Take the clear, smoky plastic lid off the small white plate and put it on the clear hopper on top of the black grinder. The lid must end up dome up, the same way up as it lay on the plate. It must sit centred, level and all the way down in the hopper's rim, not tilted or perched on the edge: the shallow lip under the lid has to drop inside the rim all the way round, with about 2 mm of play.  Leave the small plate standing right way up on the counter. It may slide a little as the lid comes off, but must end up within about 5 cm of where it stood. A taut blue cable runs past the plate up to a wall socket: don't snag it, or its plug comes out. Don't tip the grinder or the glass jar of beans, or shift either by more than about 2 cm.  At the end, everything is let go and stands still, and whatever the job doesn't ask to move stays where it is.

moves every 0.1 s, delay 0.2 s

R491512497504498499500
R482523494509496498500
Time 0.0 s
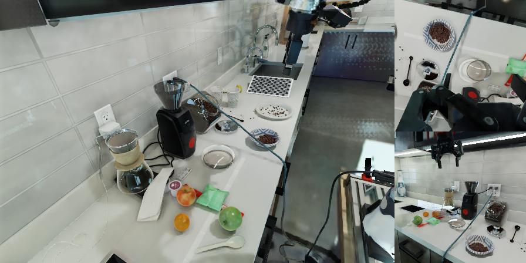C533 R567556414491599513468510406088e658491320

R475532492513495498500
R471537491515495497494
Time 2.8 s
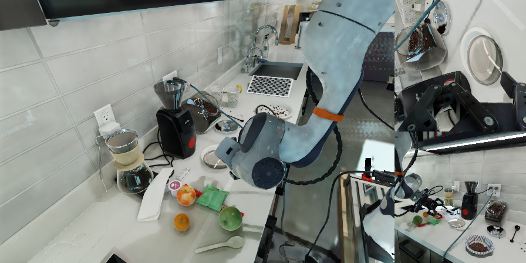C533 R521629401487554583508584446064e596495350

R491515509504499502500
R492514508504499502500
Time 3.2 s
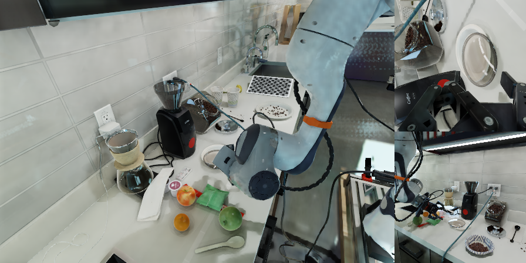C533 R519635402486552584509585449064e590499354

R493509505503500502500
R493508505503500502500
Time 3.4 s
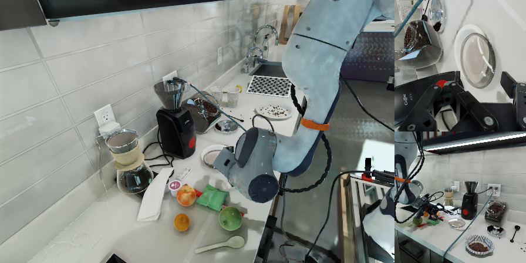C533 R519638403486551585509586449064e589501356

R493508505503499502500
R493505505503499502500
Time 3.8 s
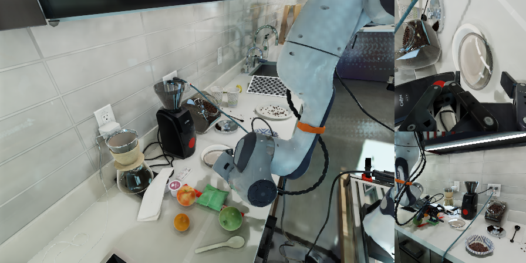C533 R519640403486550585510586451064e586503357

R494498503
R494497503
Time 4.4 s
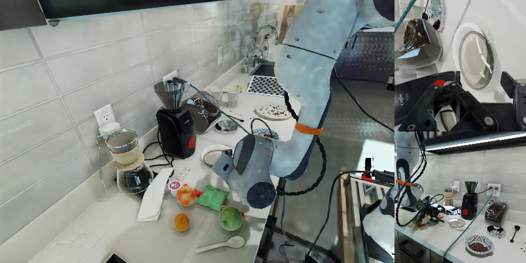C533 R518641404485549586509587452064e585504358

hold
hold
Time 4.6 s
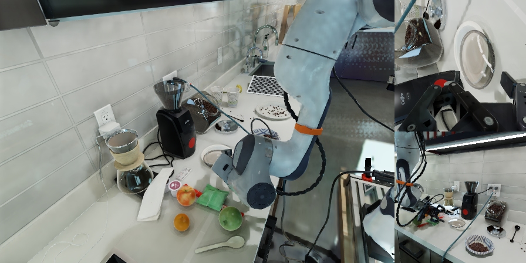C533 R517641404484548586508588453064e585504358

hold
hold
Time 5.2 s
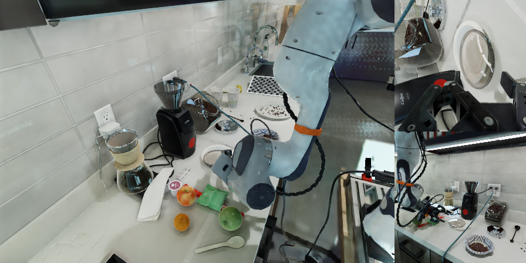C533 R517641404484548586508588453064e584505358

R496521515
R496518517502501500494
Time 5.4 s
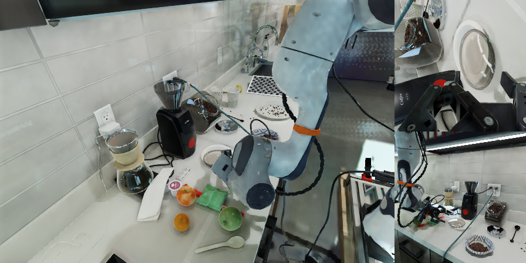C533 R517641405484548586508588453064e584505358

R495515517503501500494
R495510517503500500493
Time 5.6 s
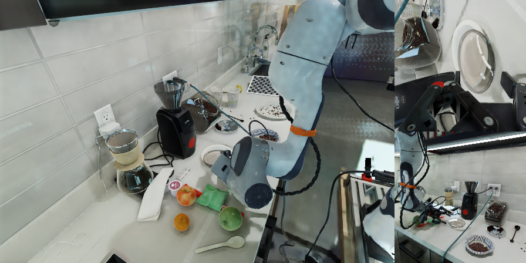C533 R516644407484548586509588453064e583507360

R494507517503500501500
R495504514
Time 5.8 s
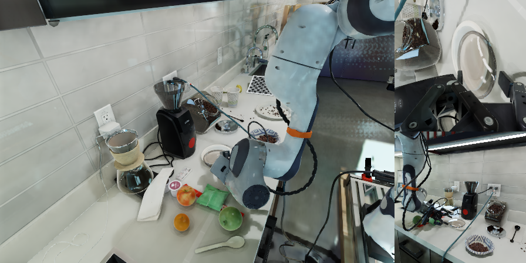C533 R516647411484546587508589455058e581510362

R496502511502500501500
R498497505503500501492
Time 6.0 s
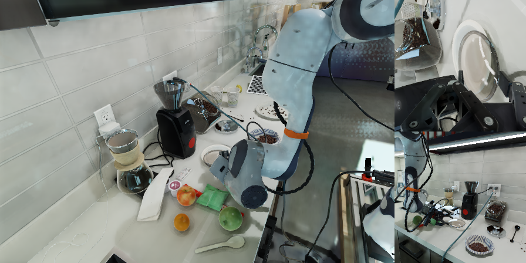C533 R515648414484545588508590456055e579511364

R499492500504500501492
R499488498506500501484
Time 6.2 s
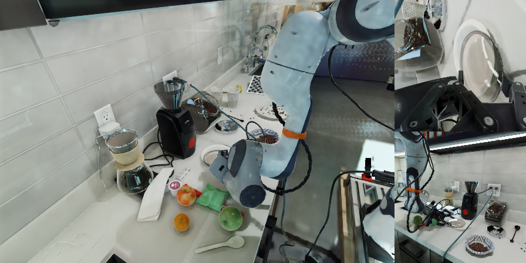C533 R515648416484543589508590457055e579512364

R500485497508500501491
R501484497508500501481
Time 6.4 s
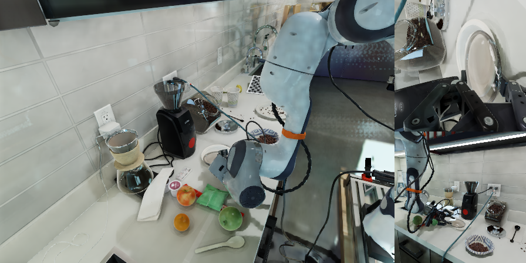C533 R514647416484541590507591459046e579513364

R503484498508500501488
R505486500507501501464
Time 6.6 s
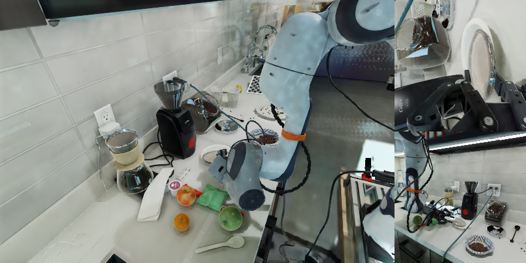C533 R514645416483537591507593463037e578513363

R506487501507501501474
R506487502506501501475
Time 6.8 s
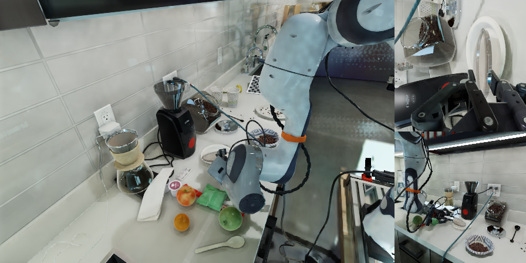C533 R513642416483533593506594467026e577513362

R506487503506501501484
R505486503506500501491
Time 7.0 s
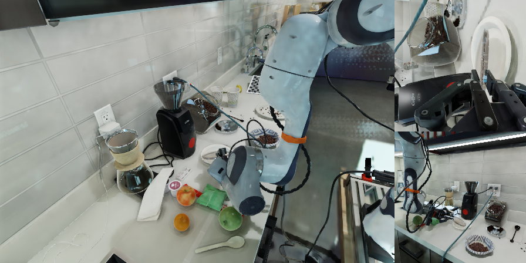C533 R513640416483529594505596471013e577513361

R505485504505500500491
R504476499504500500491
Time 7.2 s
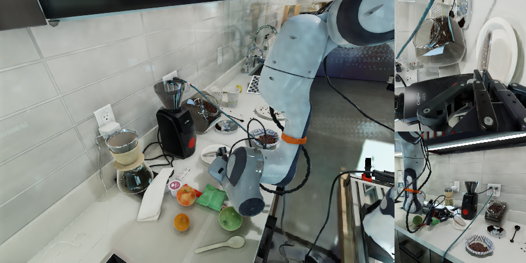C533 R513639417483527595505596474009e576513361

R504466495
R503451488
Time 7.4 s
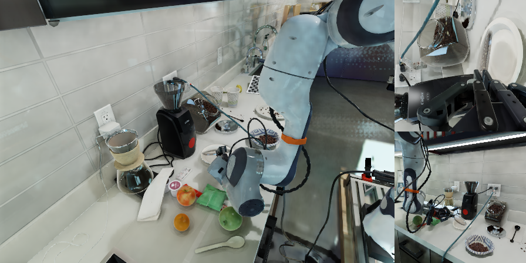C533 R513637418483524596504597477009e576513360

R504439482
R507449483
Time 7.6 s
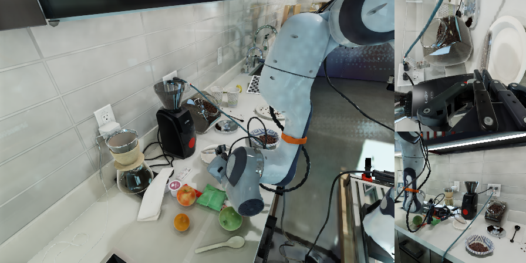C533 R512634418482522596503598478009e577511359

R509465486498500497491
R511482491498500497491
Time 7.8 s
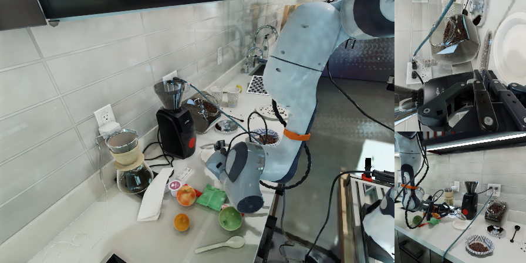C533 R511627416482520596501598480009e580508356

R512493495498500496491
R511498496498501496491
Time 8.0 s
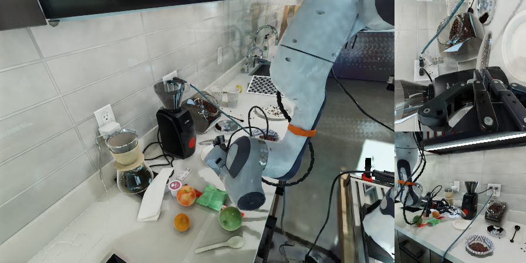C533 R510621414482520596501598480009e583504354

R510498496497501496491
R508496497498501497491
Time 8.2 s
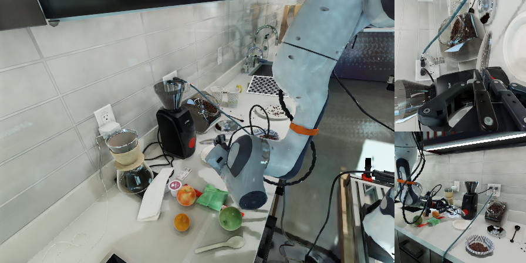C533 R511621414482520596501598480009e583503353

R505494498
R503495499
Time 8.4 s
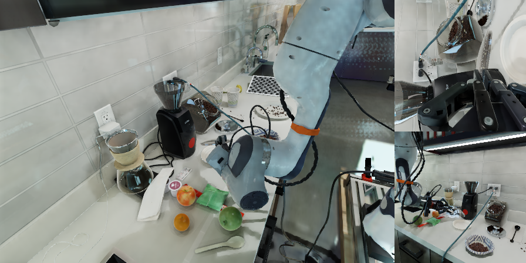C533 R512621414483521596503598479009e584503353

R501498500
R501501501
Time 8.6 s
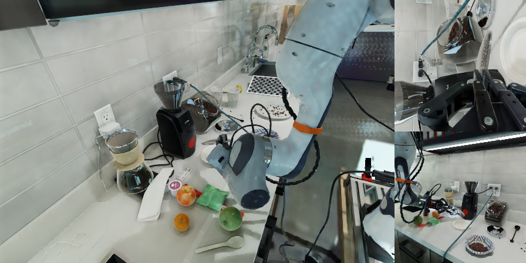C533 R513620413483522596504598478009e585502352

R500502501
R499503501
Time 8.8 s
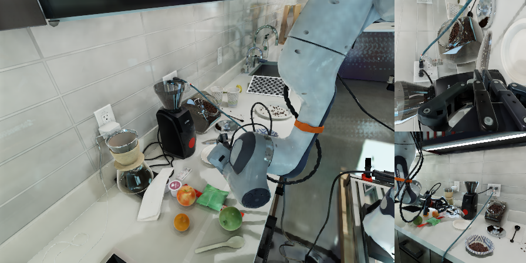C533 R513619413483522596504598478009e586501352

R498502500
R498502500
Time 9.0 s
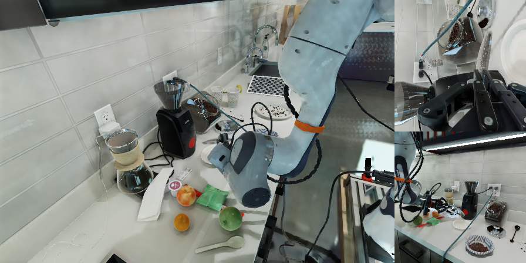C533 R514619413483522596504597478009e586501352

R498502500
R498502501
R498502501
R498502501
R494480497
R490458494
R485437492499499500491
R483422491499497500491
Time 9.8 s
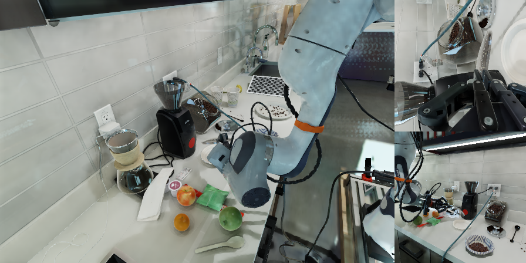C533 R513618413483522596504597478009e587501351

R482416491499496500491
R483416492500495500491
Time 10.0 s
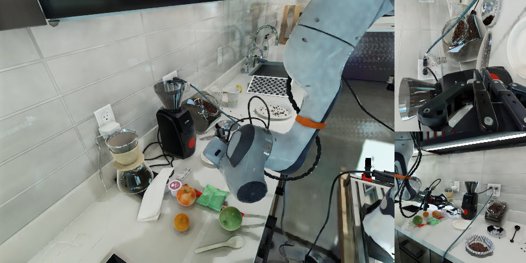C533 R510611412483523596504597477009e591498348

R483420493500495500491
R481424493499494500491
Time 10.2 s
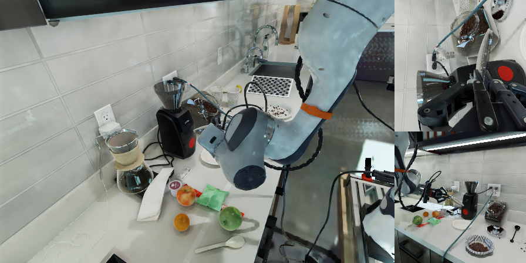C533 R507602411482524595505597477009e596494345

R478427494498493499491
R476427496498492499491
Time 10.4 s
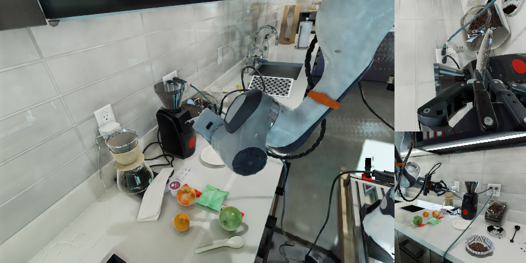C533 R502587409478524595505597477009e604490339

R475431501498493499491
R475436506498493499491
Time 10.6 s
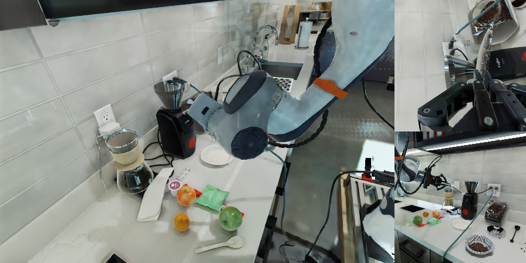C533 R498577408475525594506597476009e609488335

R474445515498494499491
R474453522498495499491
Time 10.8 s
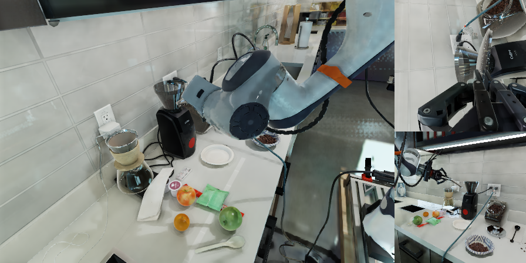C533 R494566407471526592508597476009e613487333

R474464530498496499491
R474472535498497499491
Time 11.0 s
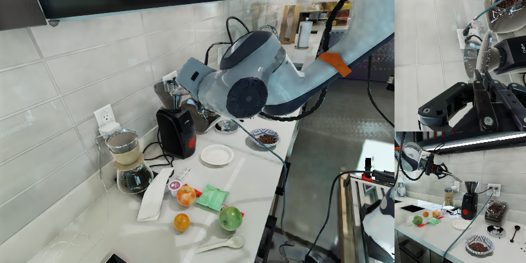C533 R490557409468526591509597475009e615487332

R479483530
R478492534
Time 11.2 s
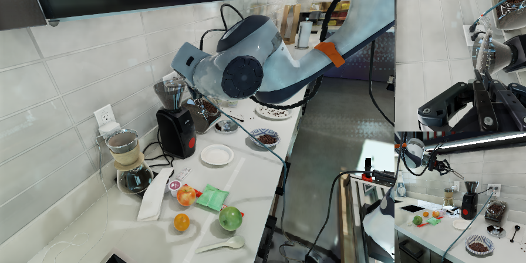C533 R487551413466526590510596475009e615487333

R477497537
R476498538
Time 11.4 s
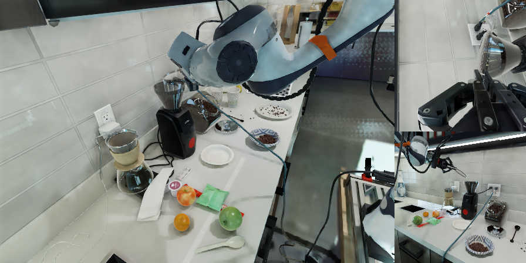C533 R485548418465527590510596475009e614487334

R480499530
R481500527
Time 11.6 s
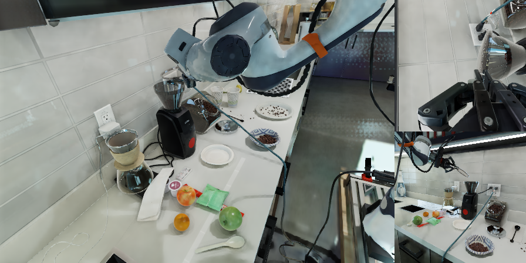C533 R483547422466528590510596474009e612488337

R483500524
R484499523
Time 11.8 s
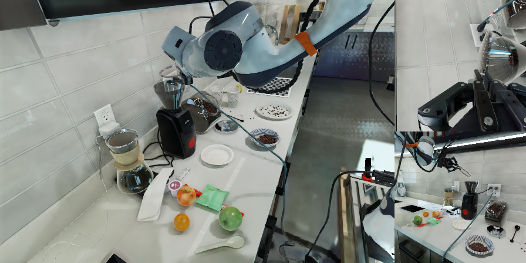C533 R481547426466529590510596473009e610488339

R486499522
R487499519
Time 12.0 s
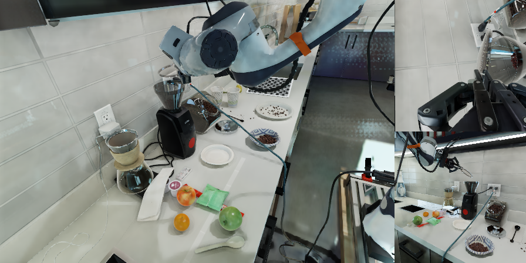C533 R479547429466529590510596473009e608489341

R488499517
R489500515
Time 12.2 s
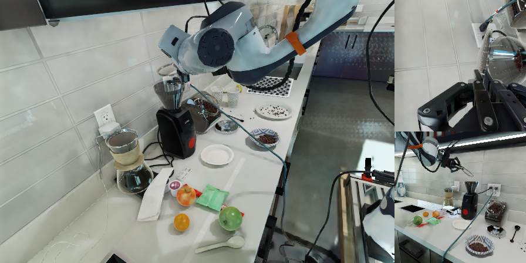C533 R478547432466529590510596473009e607490343

R490500514
R490500514
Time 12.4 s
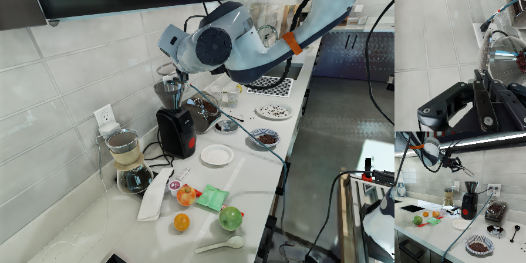C533 R477546434466529590510596473009e606490344

R491500513
R492500511
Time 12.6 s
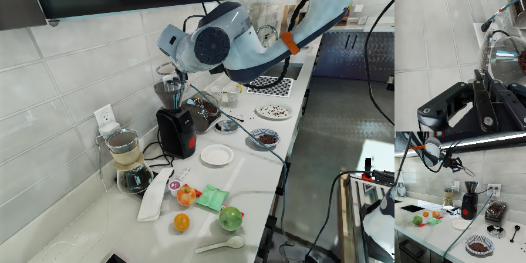C533 R477546435466529590510596473009e605490345

R493500508
R494500506
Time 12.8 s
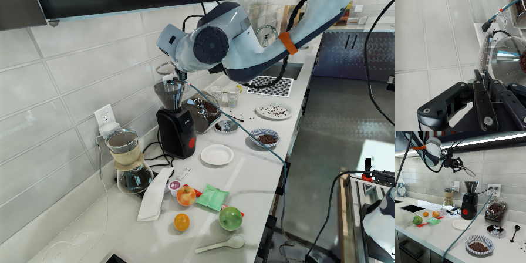C533 R476546436466529590510596473009e605491345

R494500505
R495500504
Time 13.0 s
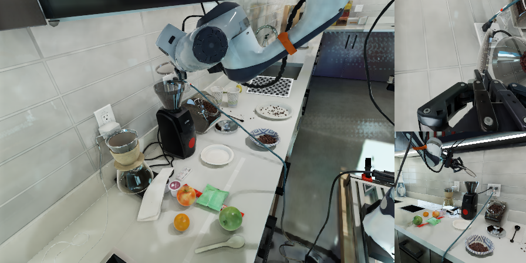C533 R476546437466529590510596473009e604491346

R496500503
R498500501
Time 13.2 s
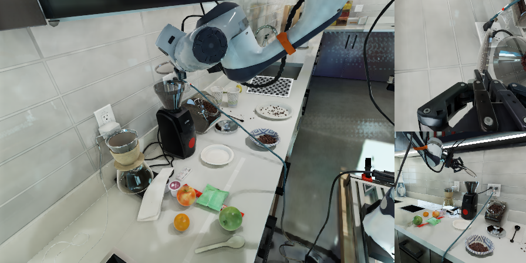C533 R475546437466529589510596473009e604491346

hold
R499499498
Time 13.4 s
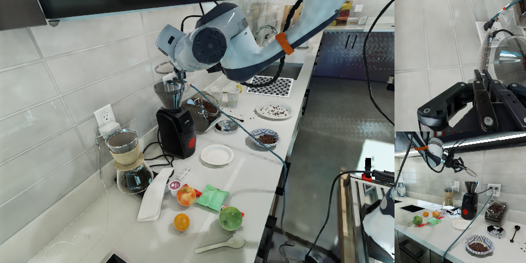C533 R475546438465528589511596474009e604491347

R500499498
hold
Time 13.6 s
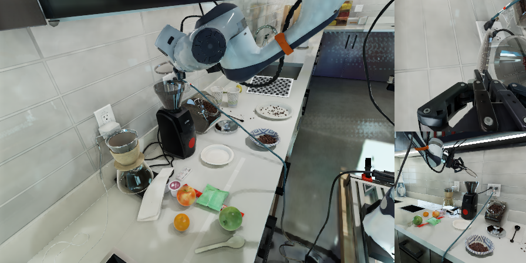C533 R474547438465528589511596474009e603491347

hold
hold
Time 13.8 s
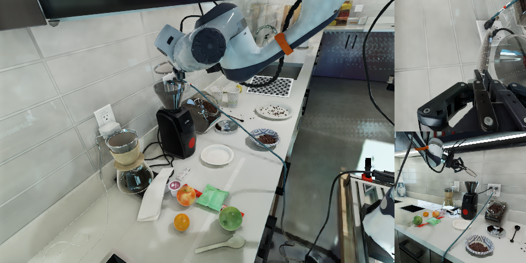C533 R474546438465528589511596474009e603491347

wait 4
R494506502
R488511504
R485514505
R485515510
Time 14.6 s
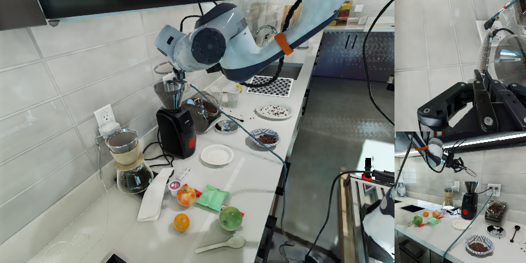C533 R474547438465528589511596474009e603492347

R488513512
R490511513
